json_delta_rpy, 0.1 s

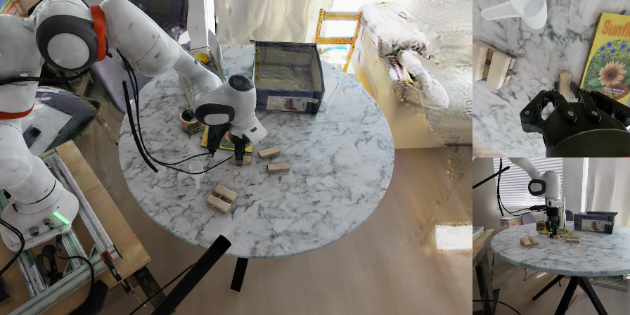R 572 -202 19, 0 1 -100, 66 75 0, 40. Camera 131 -729 942, 38 47 -80, 78 -63 0

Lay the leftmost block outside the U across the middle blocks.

{"arm": {"position": {"x": 0.2, "y": 0.0, "z": 0.4}, "grip": 0.42}}
